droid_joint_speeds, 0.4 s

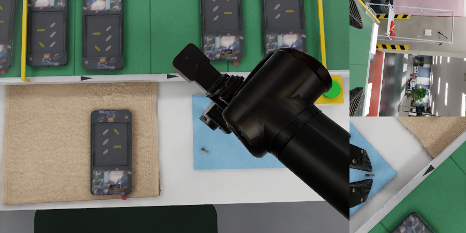R joints -81 -53 98 -95 -73 61 6, 451 -264 24, 12 13 -98, 73 -68 0, 15. L joints 21 19 8 -112 25 -2 5, 497 362 165, 100 9 -4, 9 -99 8, 95. Camera 341 -201 840, 12 2 -99, -2 -100 -3

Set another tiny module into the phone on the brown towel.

[0.02, 0.00, 0.01, 0.01, 0.02, -0.03, 0.01, 1.00, 0.00, 0.00, 0.00, 0.00, 0.00, 0.00, 0.00, 0.00]
